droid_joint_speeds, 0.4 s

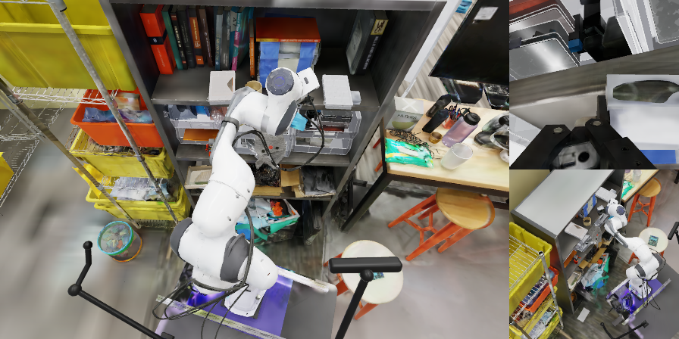R joints -21 -31 13 -114 11 127 -4, 536 -18 526, 66 -6 -75, 9 100 0, 54. Camera -240 -116 1232, 52 17 -84, 32 -95 0

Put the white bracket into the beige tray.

[-0.02, -0.03, -0.03, 0.24, 0.00, -0.27, -0.01, 0.85]
